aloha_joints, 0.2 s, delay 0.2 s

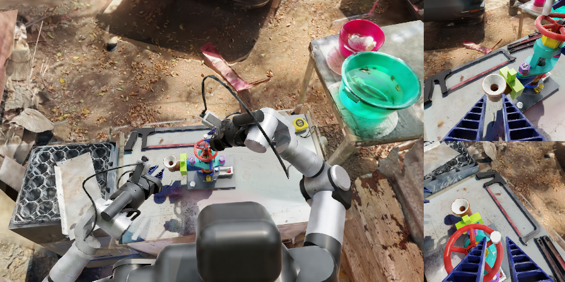R joints -71 -41 31 -99 -73 78 -89, 478 19 306, 35 61 -71, 87 -50 0, 29. L joints 8 63 7 -144 50 48 73, 391 203 246, 75 -43 -50, -50 -87 0, 25. Camera 18 17 1204, 44 -1 -90, -6 -100 -2
[0.136, 1.092, 0.125, -2.510, 0.877, 0.831, 1.271, 0.24, -1.241, -0.709, 0.532, -1.724, -1.267, 1.367, -1.553, 0.28]

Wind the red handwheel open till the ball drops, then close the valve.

[0.136, 1.092, 0.125, -2.510, 0.877, 0.831, 1.271, 0.24, -1.265, -0.835, 0.416, -1.822, -1.403, 1.475, -1.516, 0.29]
